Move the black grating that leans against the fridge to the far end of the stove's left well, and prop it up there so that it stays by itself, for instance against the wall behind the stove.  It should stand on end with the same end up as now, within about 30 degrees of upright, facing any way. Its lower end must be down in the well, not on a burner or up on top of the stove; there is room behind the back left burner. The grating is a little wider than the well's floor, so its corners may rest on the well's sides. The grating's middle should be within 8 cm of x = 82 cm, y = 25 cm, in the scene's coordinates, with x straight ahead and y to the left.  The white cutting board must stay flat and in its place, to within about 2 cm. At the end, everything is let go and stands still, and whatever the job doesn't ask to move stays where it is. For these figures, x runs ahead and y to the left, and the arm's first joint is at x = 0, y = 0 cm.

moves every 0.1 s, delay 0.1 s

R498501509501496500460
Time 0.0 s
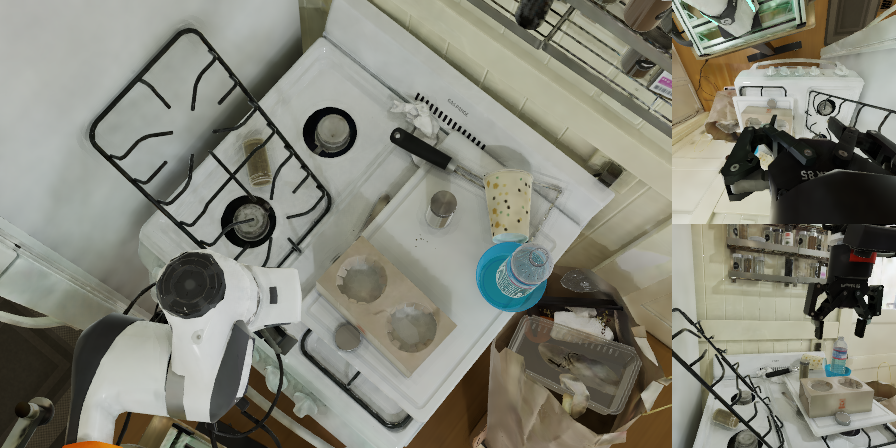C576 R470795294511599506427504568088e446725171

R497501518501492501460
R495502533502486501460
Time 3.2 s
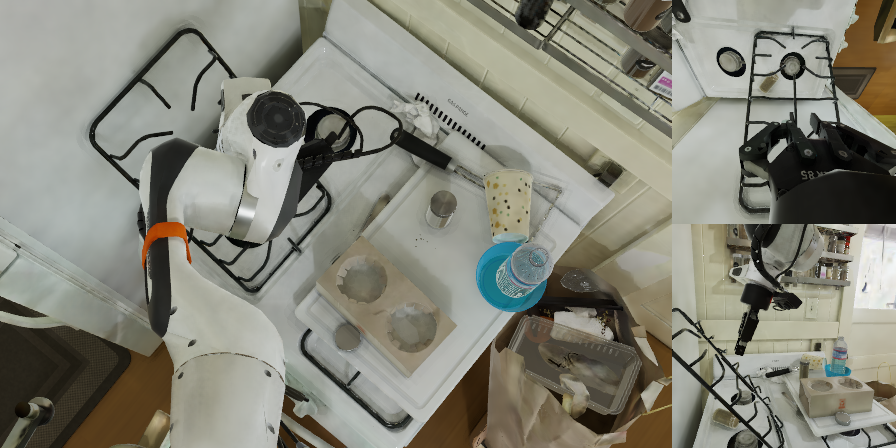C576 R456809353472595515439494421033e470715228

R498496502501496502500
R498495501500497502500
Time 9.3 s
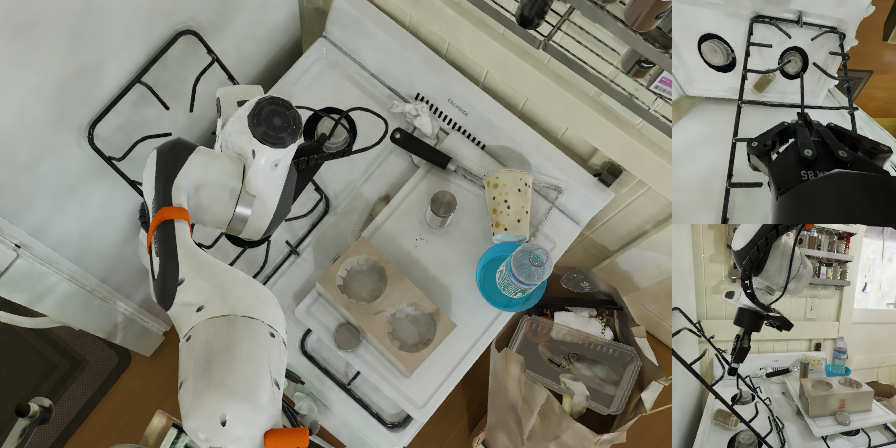C576 R452822356469594513442492419008e471717235

R515425505509512506493
R517422505511516506493
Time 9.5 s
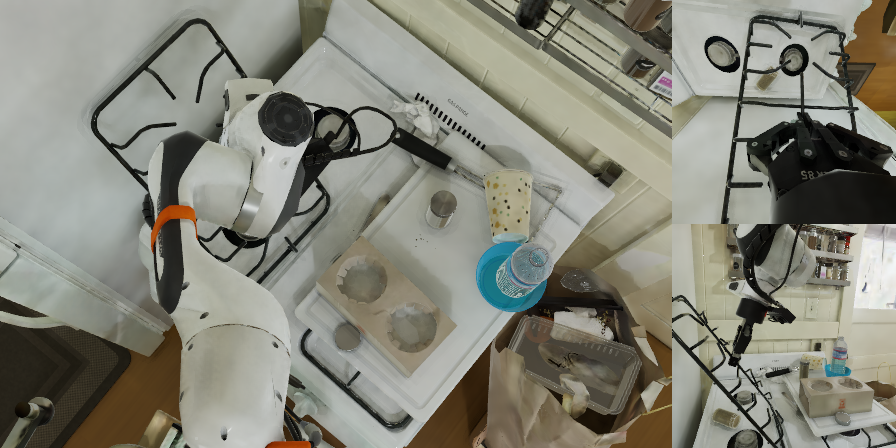C576 R454815357467593517438492422008e471716233

R517429505512519507493
R519433508513523508493
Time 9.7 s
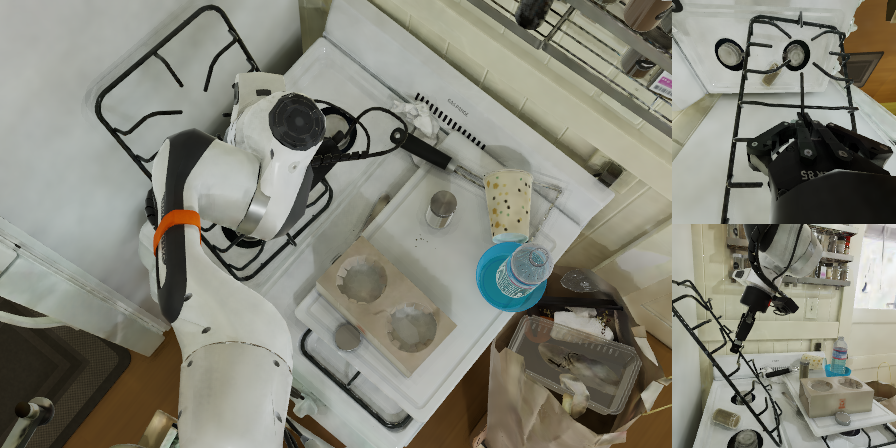C576 R456808358466591522433492426008e471715229

R522439509514525507493
R525445511515527506493
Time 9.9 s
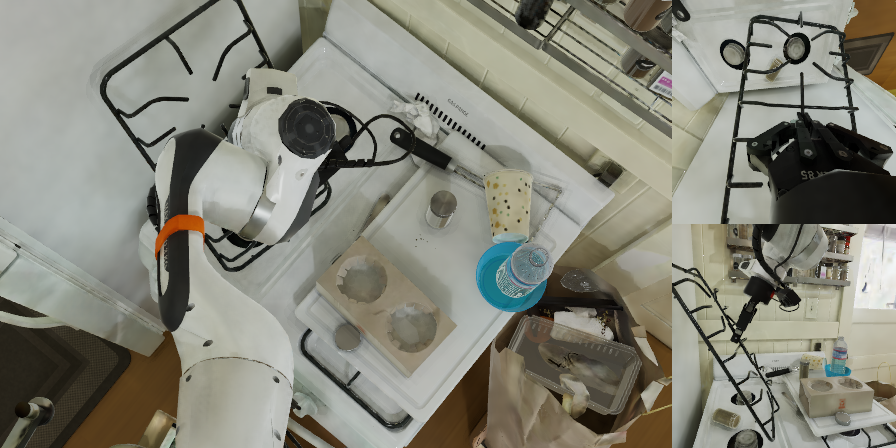C576 R458801360465589528426492433008e470714226

R525451511516527504493
R524454511516528504493
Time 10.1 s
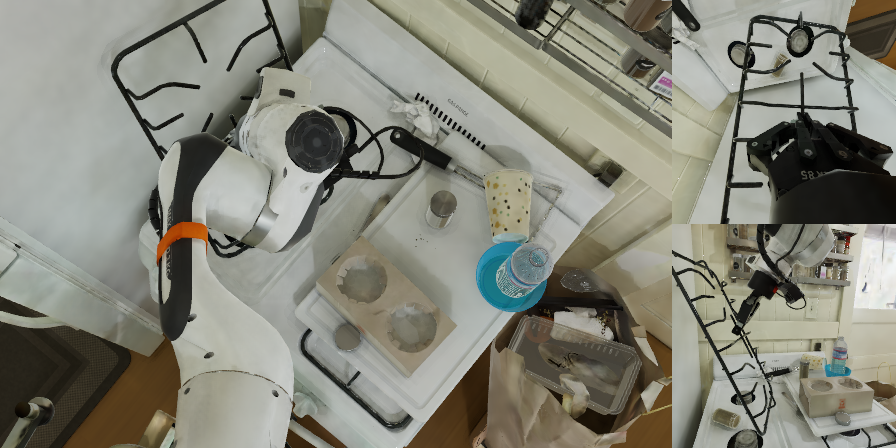C576 R462797362466587537419493442008e470714223

R524457511516528503493
R522458512516528502493
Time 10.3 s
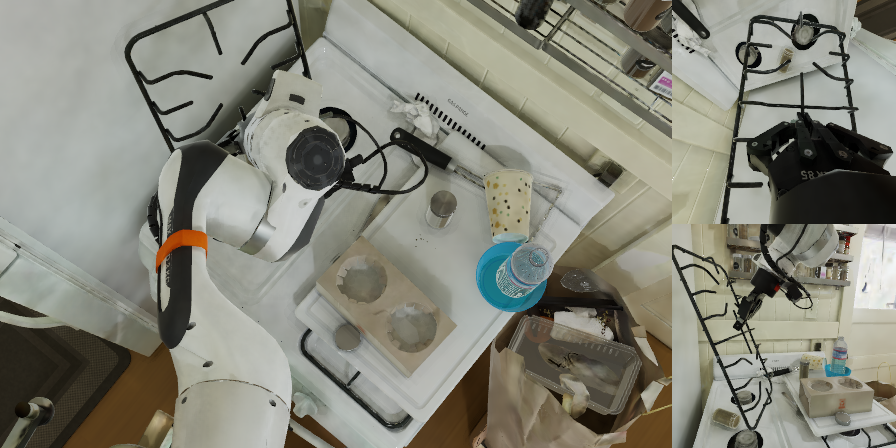C576 R465795364470584545412494453008e469714221

R521460513516528502493
R521461513516528501493
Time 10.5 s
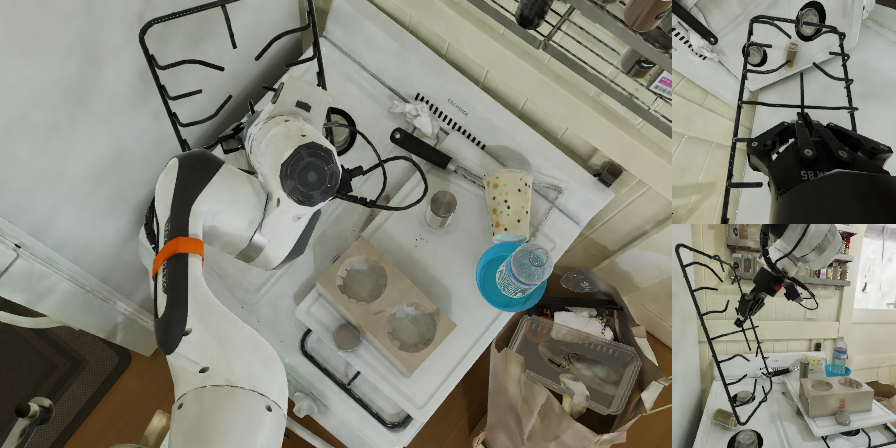C576 R467793367476582552407495465008e468713219

R523463514516528499493
R525464514516528498493
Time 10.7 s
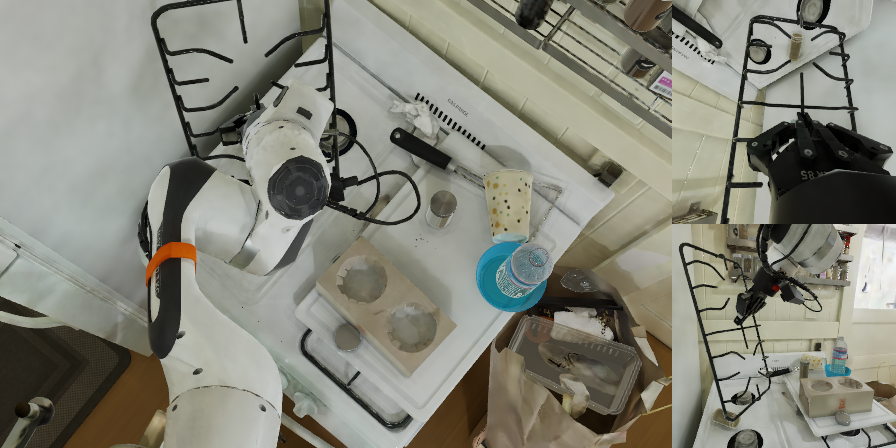C576 R469792369482579559403495477008e468713219

R525465515516528497493
R524467517516528497493
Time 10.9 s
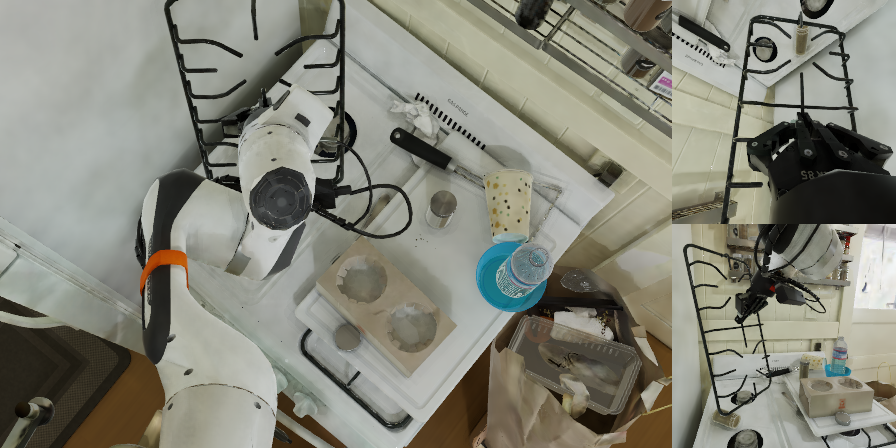C576 R472791371491576564401496490008e467713219

R522468518515524497493
R518470516514519497493
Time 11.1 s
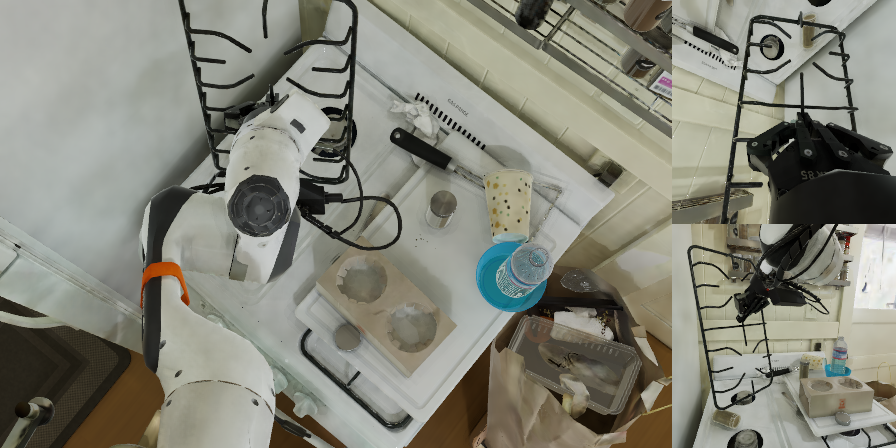C576 R475791373501574567400498503008e466714220

R516469517513518497493
R514469515513514498493
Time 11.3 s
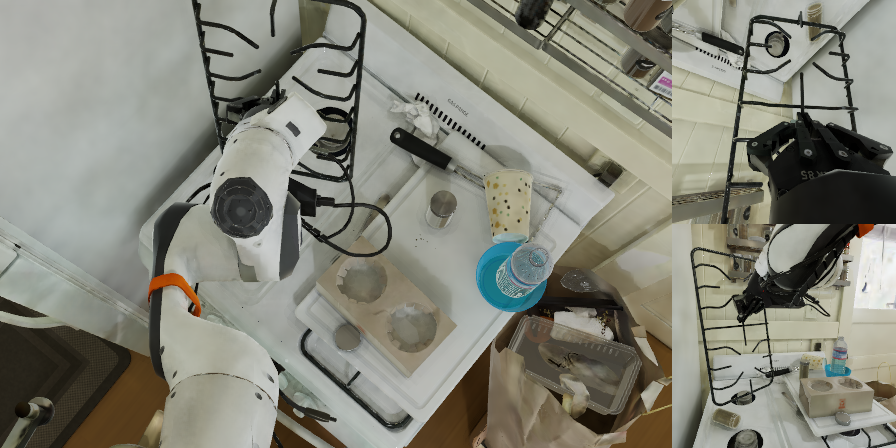C576 R477791375509572569401500513008e466714222

R513468518513515497493
R511467519512513497493
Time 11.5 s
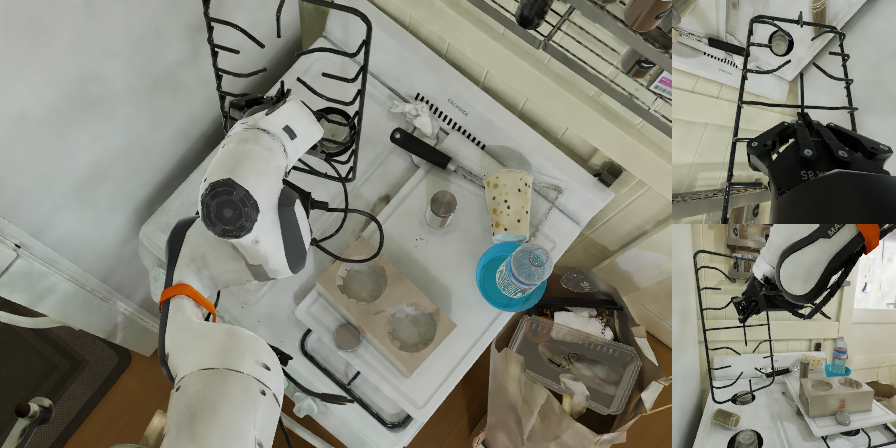C576 R479792375515571569402500521008e466714223

R512468522512515497493
R512467521511513497493
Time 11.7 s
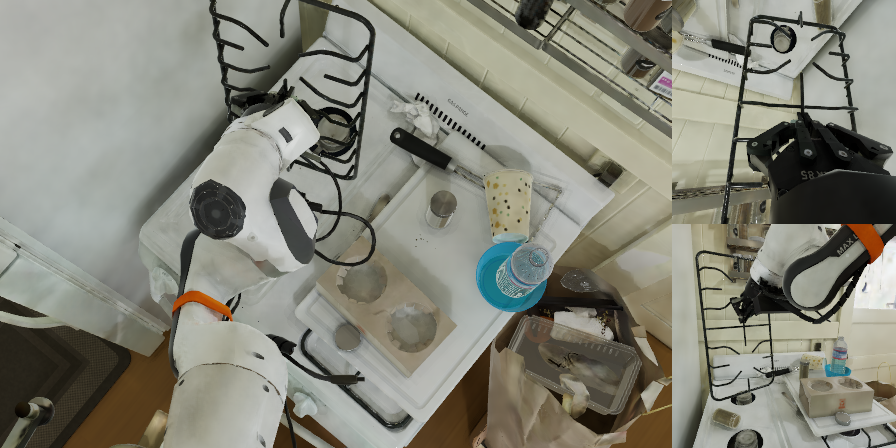C576 R480792377520568570404500528008e466714224

R515469525511516496493
R518471528511520495493
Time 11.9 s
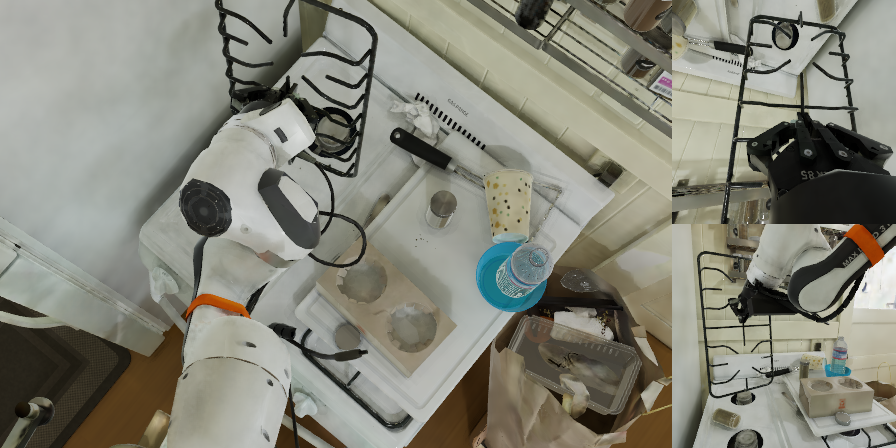C576 R481792378526566570406500534008e467715226

R520473533511524494493
R521473538512525496493
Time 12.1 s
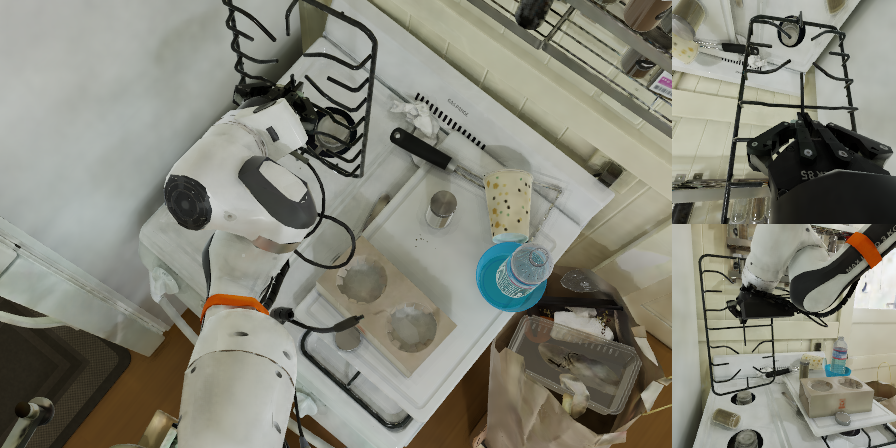C576 R484793379536564568410504544008e472715228

R521477542511524498493
R520486543509524499493
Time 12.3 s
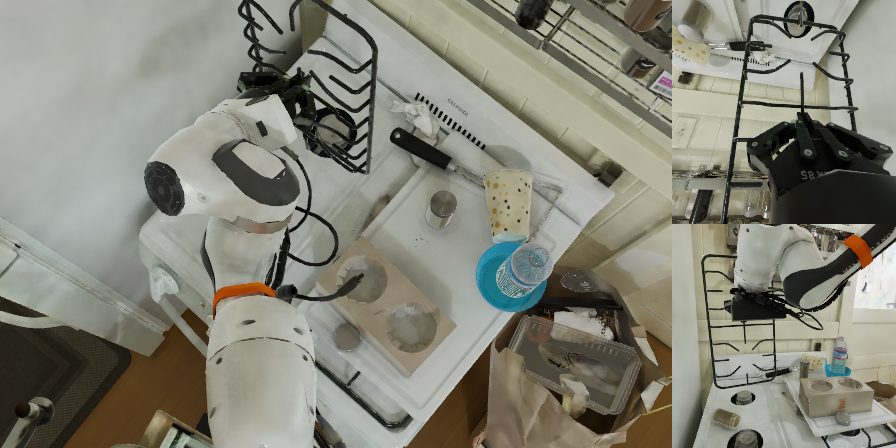C576 R487792382547560565418504557008e480717232

R520496542507525498493
R519500541505524498493
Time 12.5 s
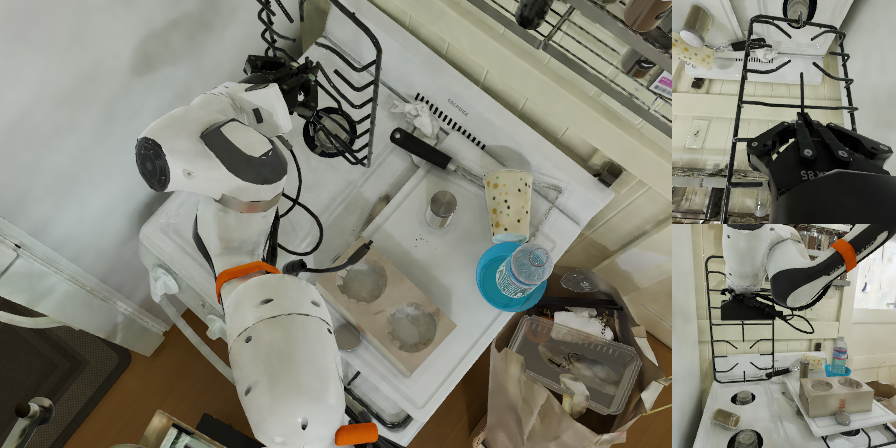C576 R490792387555558559426502567008e487721239

R514495534504517497493
R511494530504512497493
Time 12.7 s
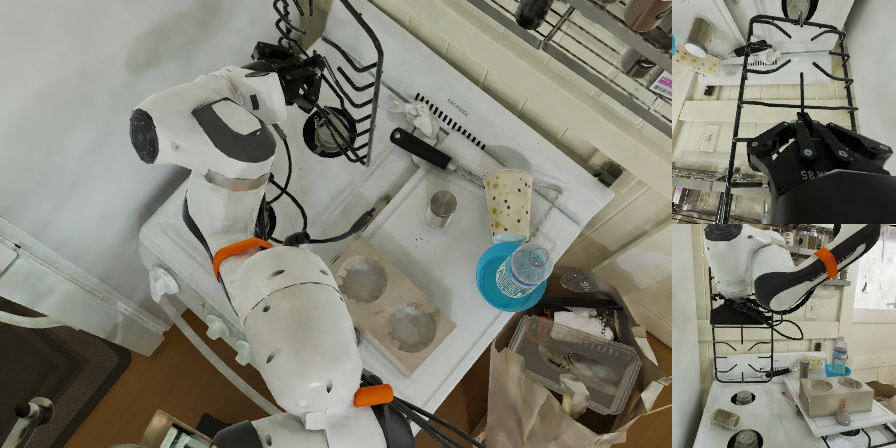C576 R493796390562558552435502576008e491726247

R511490524504509496493
R511487520504507495493
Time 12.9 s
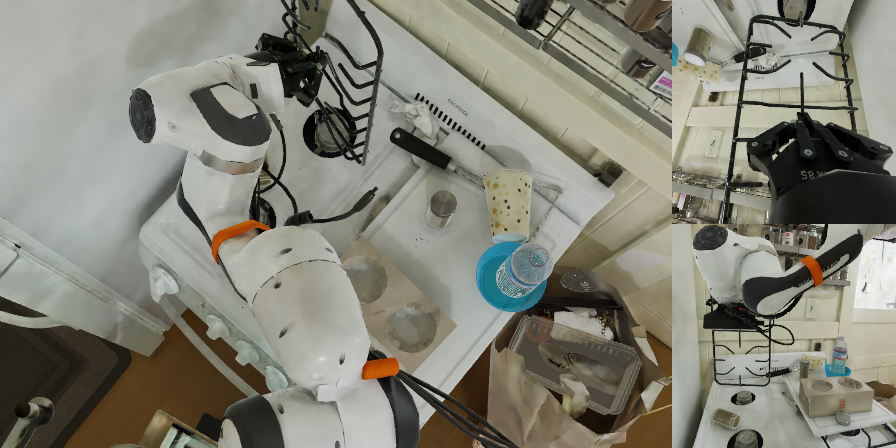C576 R494800394564560548440501580008e493730253

R509484516504506494493
R507482514504504494493
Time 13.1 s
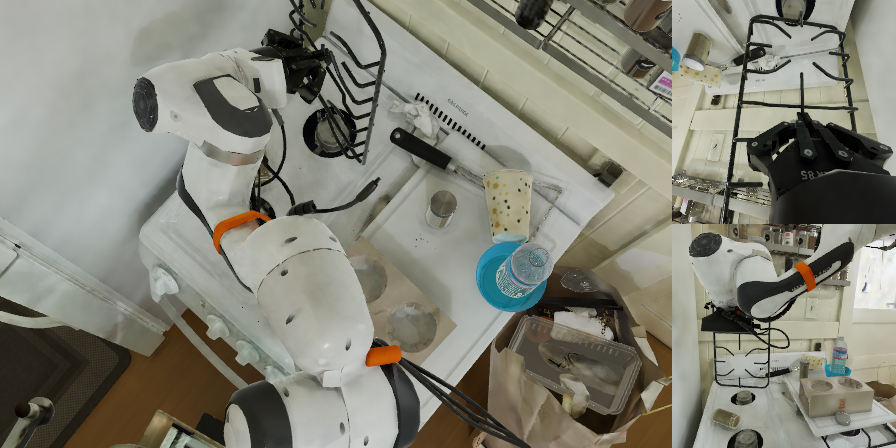C576 R495803395566560545443501582008e494733257

R505480513504504494493
R505478512504503493493
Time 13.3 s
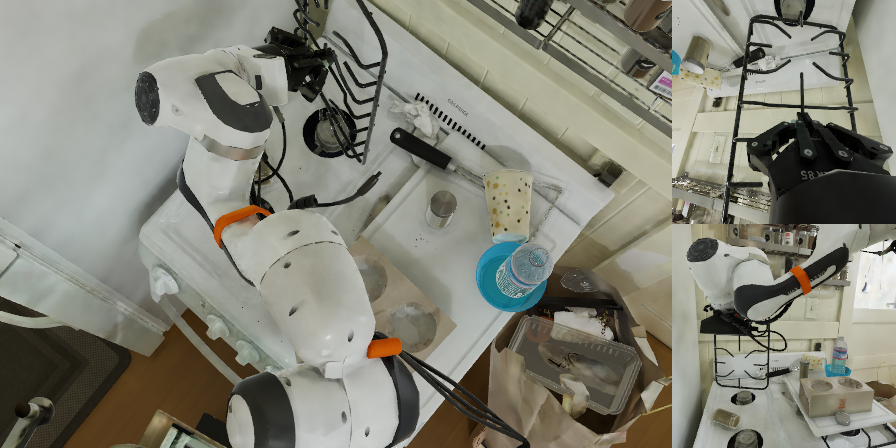C576 R496805397567560544445500583008e494735259

R505478511504503493493
R504478511503503493493
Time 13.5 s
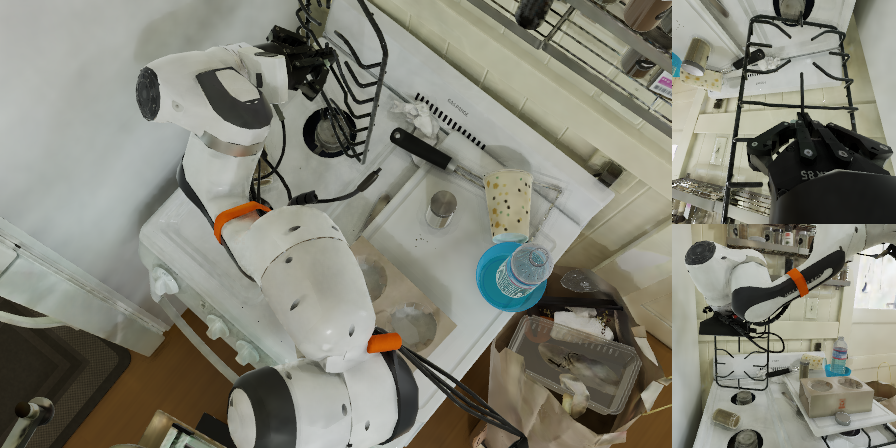C576 R497806397568560543447500585008e494736260

R504477509503502493493
R503475508503501493493
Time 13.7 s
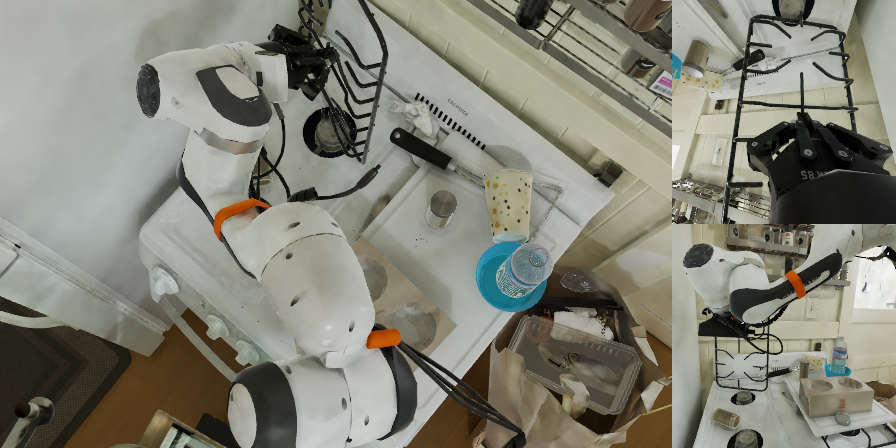C576 R497807398568560541448500585008e494737262

R502472507504500493493
R502471506504500493493
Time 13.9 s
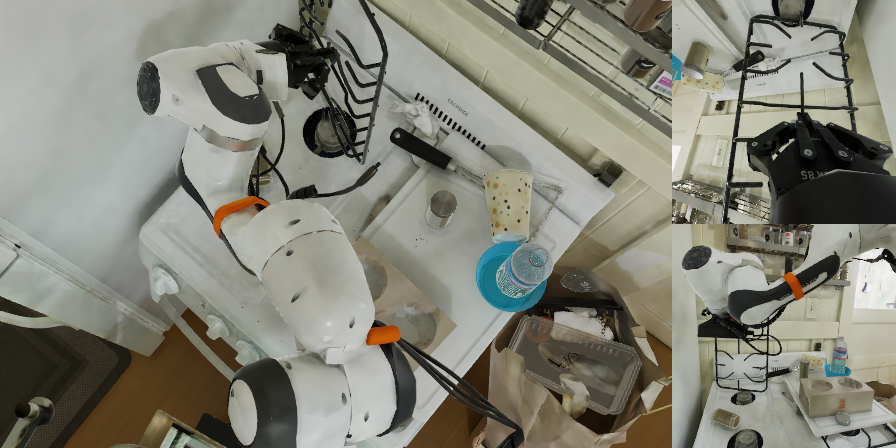C576 R497808398569560541449501586008e493738262

R502470506504500493493
R501472504503500494493
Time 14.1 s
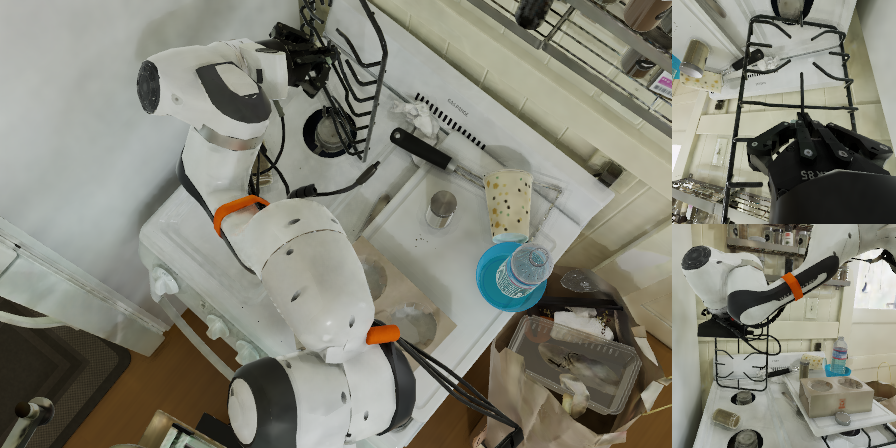C576 R498807399569559541449500586008e493738263

R501479501502499495493
R501486498501499496493
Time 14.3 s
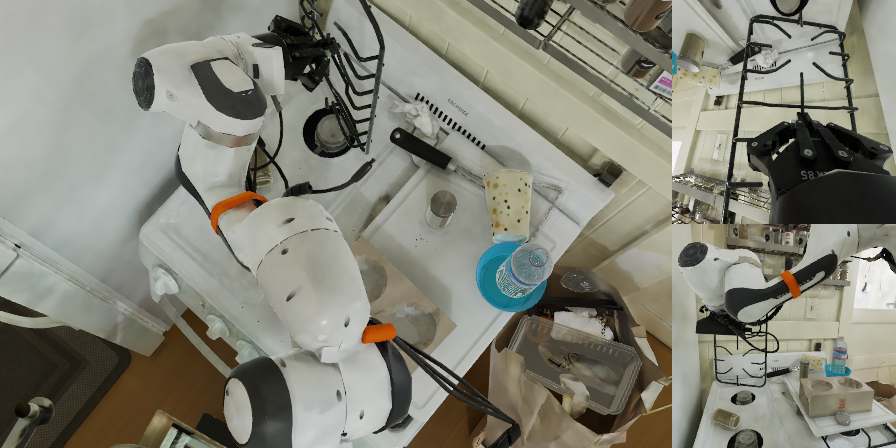C576 R497803401571557542449500586008e492738263

R502494496
R502501496
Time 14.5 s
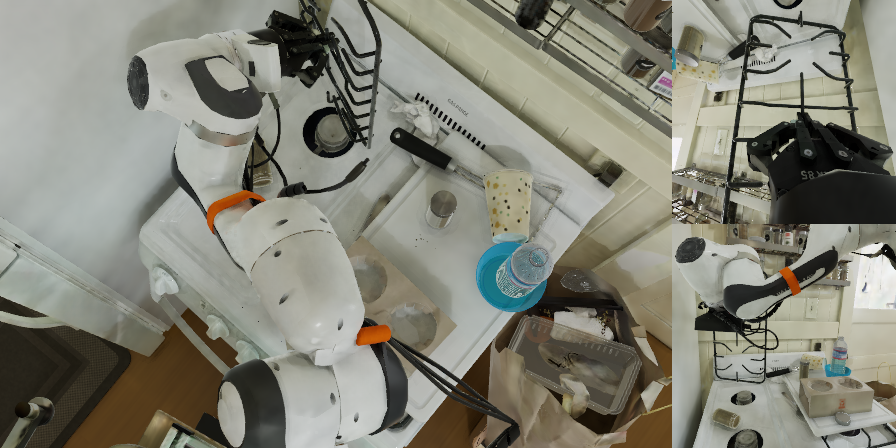C576 R497800401572555543449499586008e491737262

R502505496
R501506497
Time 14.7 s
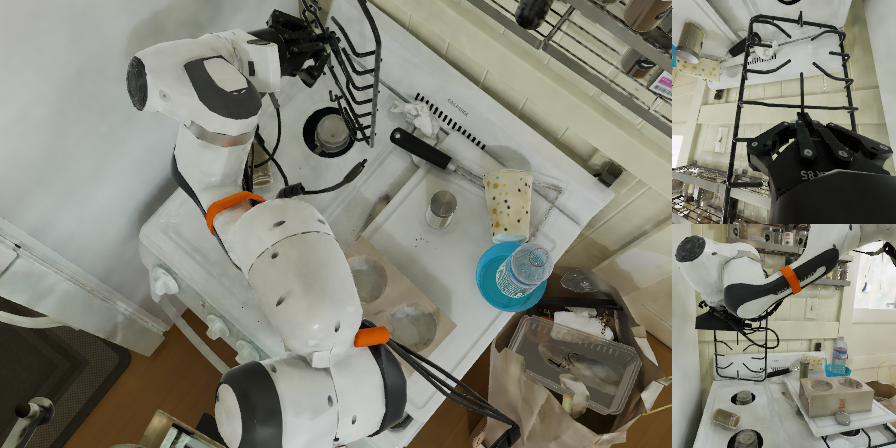C576 R498799401572554543449500586008e490737262

R500505499
R499502500
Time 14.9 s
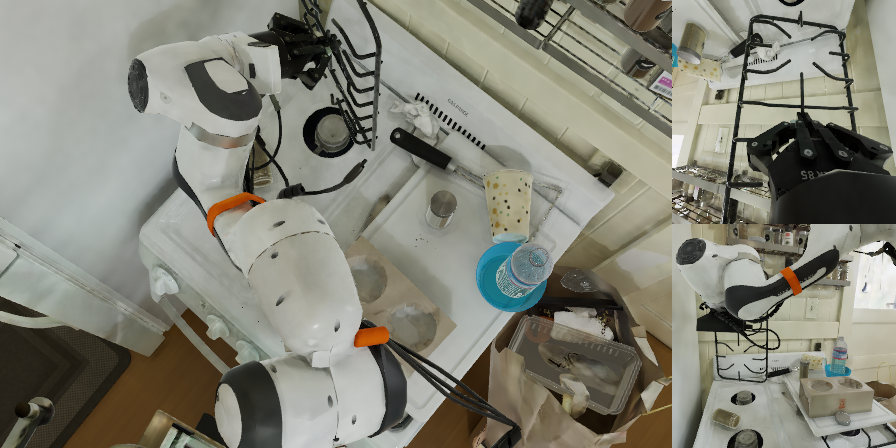C576 R498800400573554543449501586008e490737262

hold
hold
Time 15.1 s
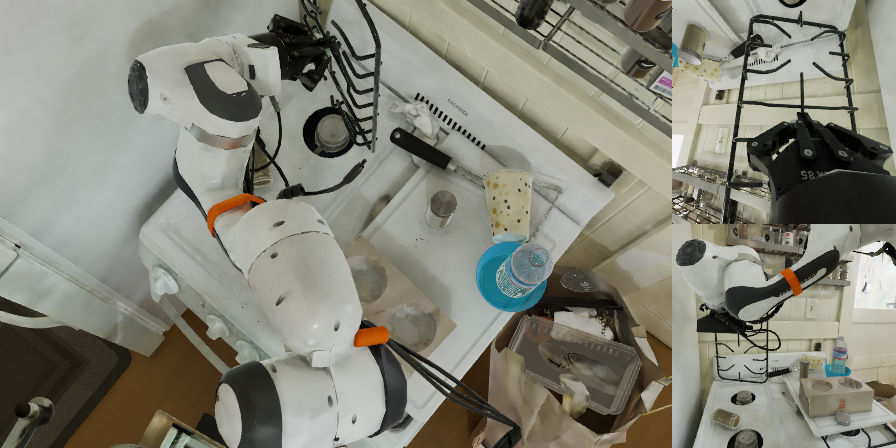C576 R498801400573554543449501586008e490737262

hold
R499512500
R499525500501499502493
R500536501
R501543503502500503493
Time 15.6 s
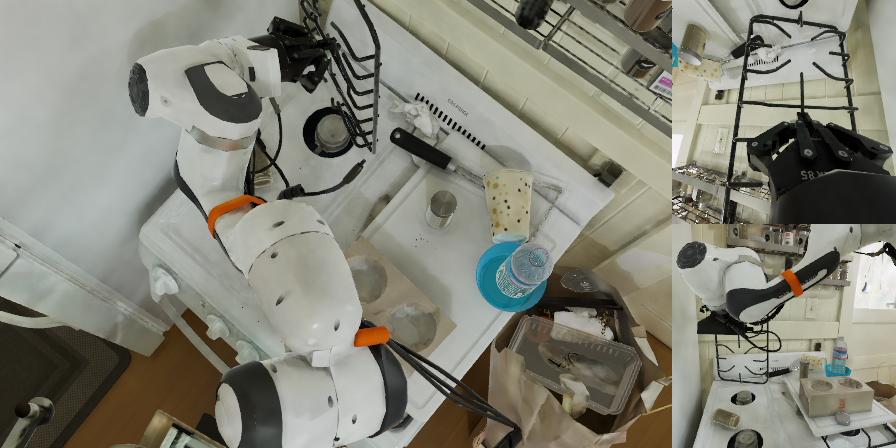C576 R498803399572554543448502585008e491737262

R506539508500500507493
R509533514499499510493
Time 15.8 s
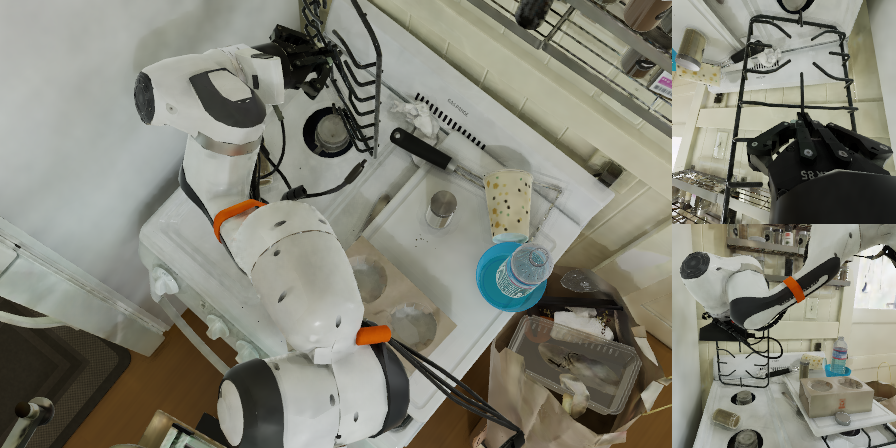C576 R499808399572554543448502585008e491737262

R514522520498499513493
R520514523497500515493
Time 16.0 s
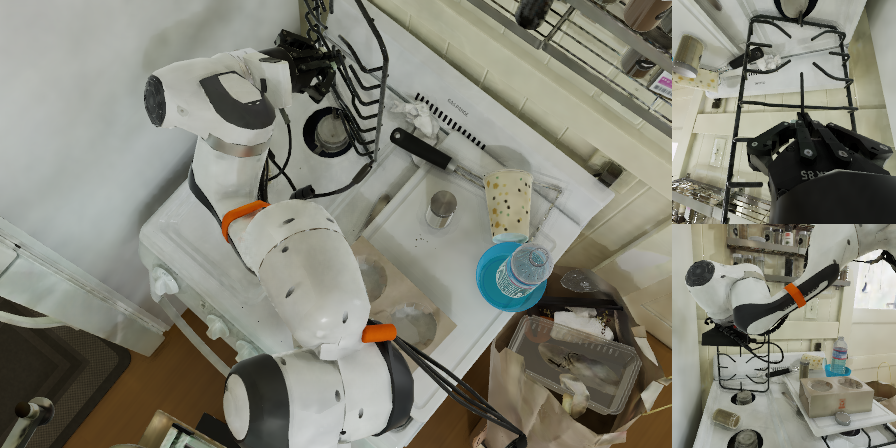C576 R500812400570557543447501585008e493739263

R521514523495500517493
R519514521495501516493
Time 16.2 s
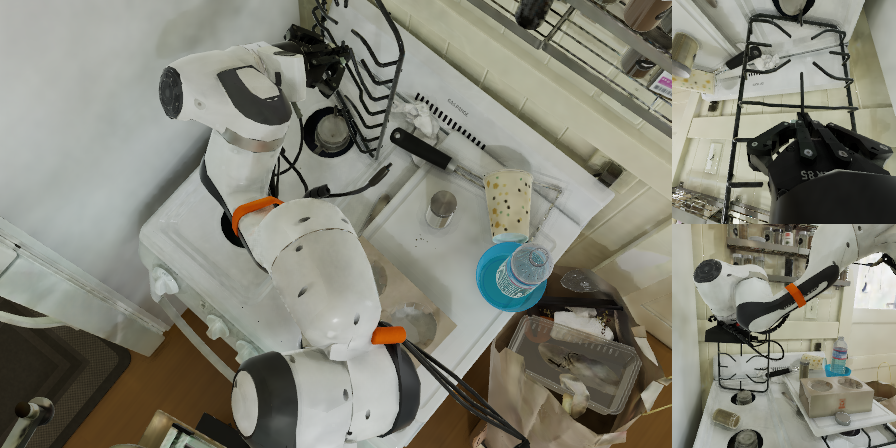C576 R504812402567560543447499584008e495740263

R514514519495500514493
R509514517495500513493
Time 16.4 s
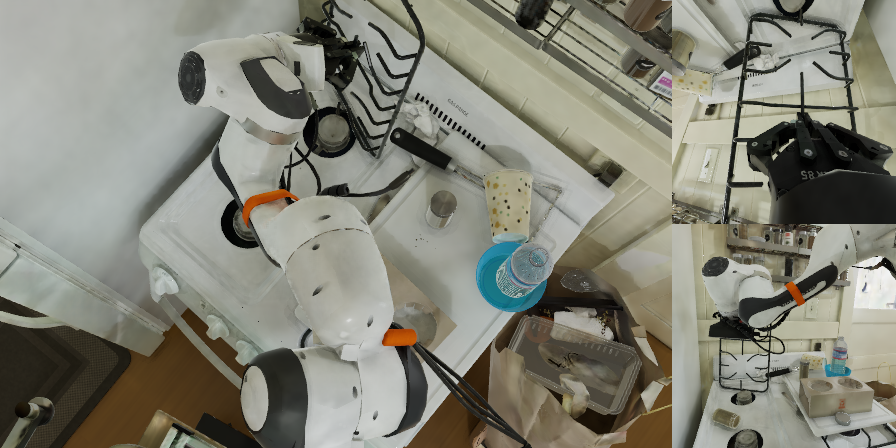C576 R508812404564565541447498585008e497741264

R505515514496500512493
R503514513496501511493
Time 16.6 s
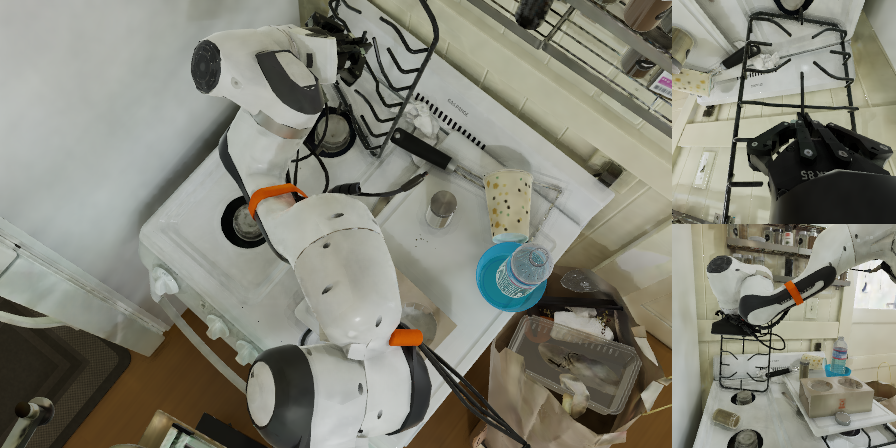C576 R511813405562568540447498585008e498743265

R503514512497501510493
R501514511498501509493
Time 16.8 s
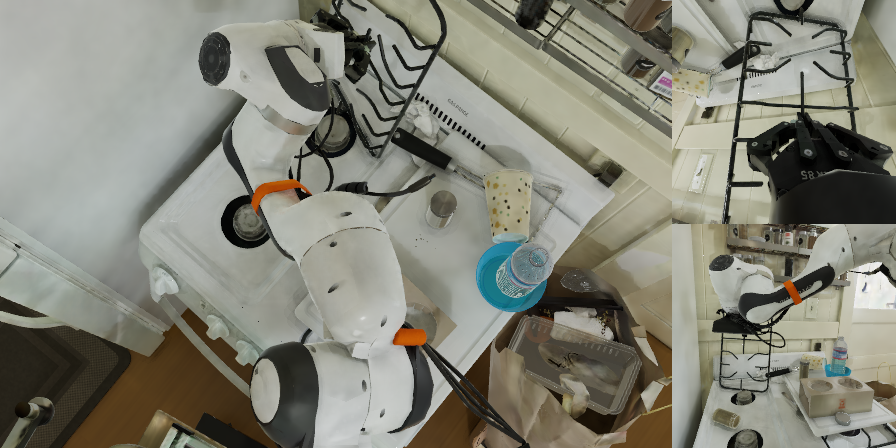C576 R512813406560570539447498585008e499744265

R501512507498501507493
R500511503498502506493
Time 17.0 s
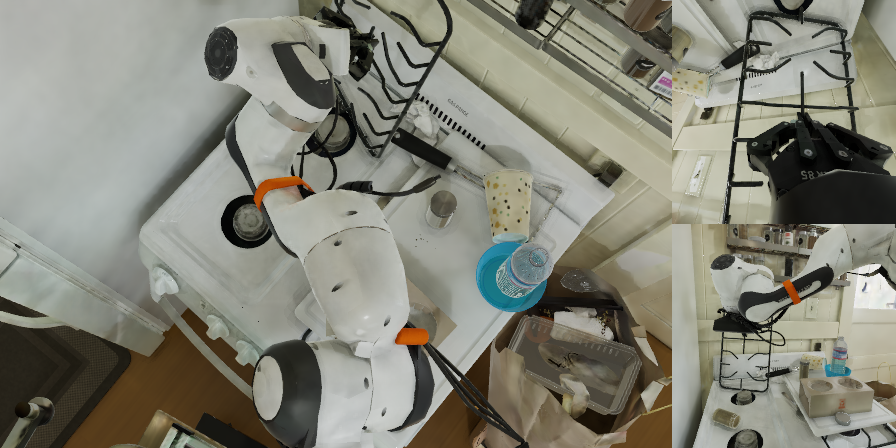C576 R513813407559571539447498585008e499745266

R499511502498502506493
R498511502498502506493
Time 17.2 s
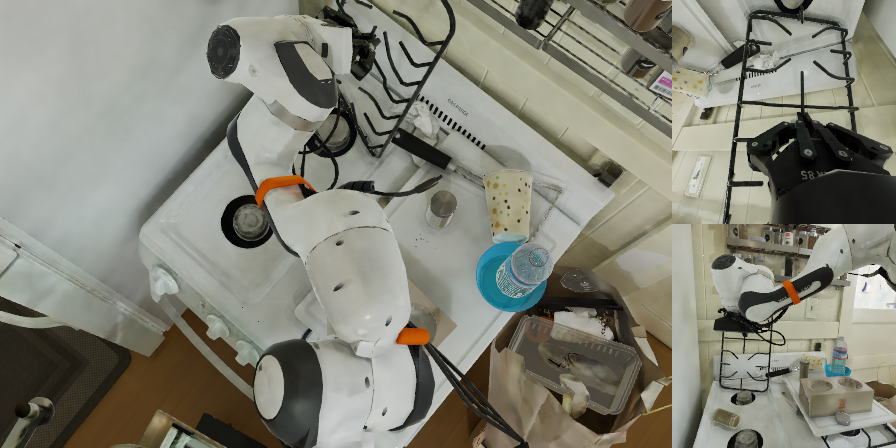C576 R514813407559571538447498585008e500745266

R497511502498502505493
R497511503499501505493
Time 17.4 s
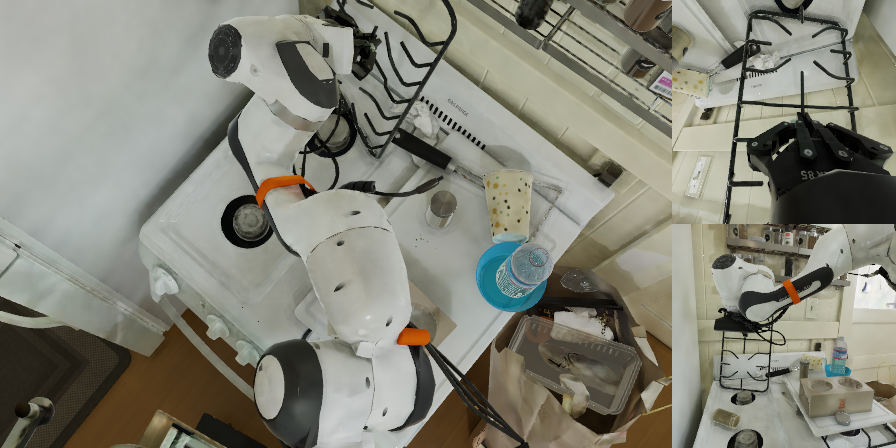C576 R514813407559571538447498585008e500745266

R496511503499501505493
R496511503499501505493
R496511503499501505493
R497509502499501504493
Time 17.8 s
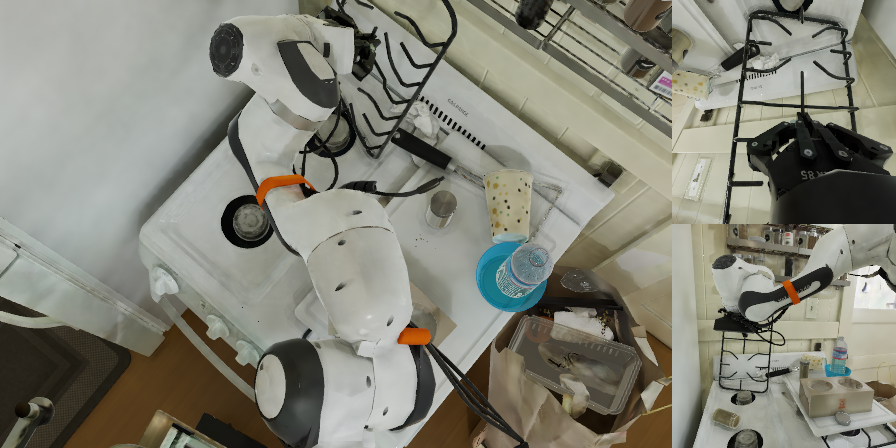C576 R514814407558572538448497585008e500746266

R499505502
R500504501
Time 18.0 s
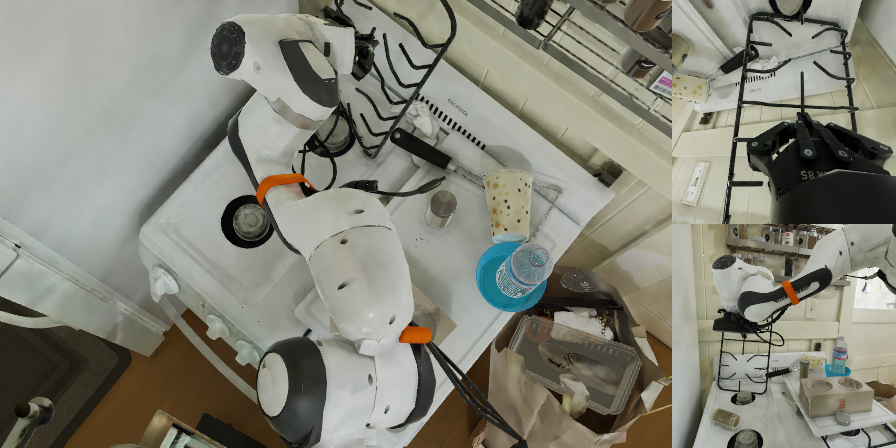C576 R513815407557573537448497585008e500747267

R500503501
R500503501
